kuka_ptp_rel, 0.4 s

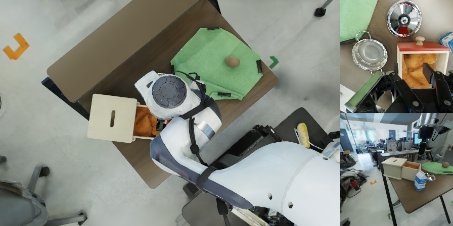R joints 4 31 8 -105 -2 139 -34, 640 150 134, 2 7 -100, -73 68 3, 51. Camera 564 174 1003, 6 -5 -100, -61 -80 0

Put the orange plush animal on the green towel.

PTP_REL {A1 1.94, A2 0.64, A3 0.08, A4 0.56, A5 -0.21, A6 0.92, A7 2.32}
GRIP(51.3)
